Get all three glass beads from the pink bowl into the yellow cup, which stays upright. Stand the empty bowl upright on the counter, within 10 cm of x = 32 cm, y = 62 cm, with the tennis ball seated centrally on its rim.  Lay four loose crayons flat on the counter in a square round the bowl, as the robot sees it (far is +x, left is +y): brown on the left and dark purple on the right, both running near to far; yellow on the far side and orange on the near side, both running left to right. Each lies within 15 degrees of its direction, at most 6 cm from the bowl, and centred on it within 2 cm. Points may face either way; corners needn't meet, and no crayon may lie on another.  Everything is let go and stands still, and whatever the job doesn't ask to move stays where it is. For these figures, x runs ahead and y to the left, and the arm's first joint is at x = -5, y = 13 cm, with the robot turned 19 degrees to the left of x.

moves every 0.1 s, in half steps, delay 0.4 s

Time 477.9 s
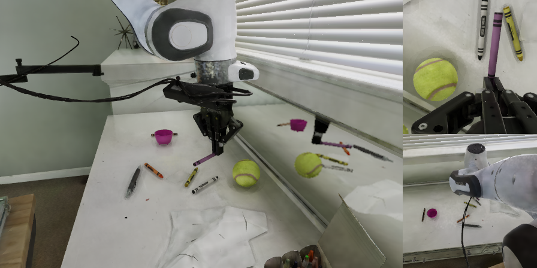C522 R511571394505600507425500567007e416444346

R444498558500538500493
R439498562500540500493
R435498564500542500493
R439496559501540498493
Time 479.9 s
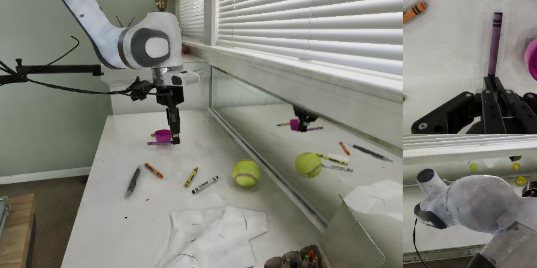C522 R482581431507600499486502599007e413447360

R500516510505504496493
R500510510505504496493
R501506508504504498493
R500504507504504498493
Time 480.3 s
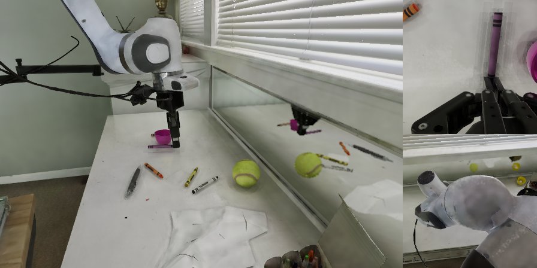C522 R482584432507600499487502599007e414448362

R500502507504504498493
R500502507504504498493
R498502506
R498502503
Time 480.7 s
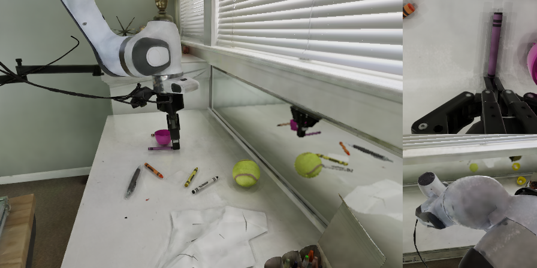C522 R482585432507600499487502599007e415449362

R496502502
R496502499
R497500498
R497500498
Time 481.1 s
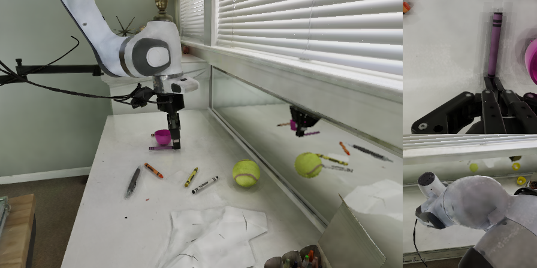C522 R482585433508600501489500599007e415449362

R497500498
hold
hold
hold
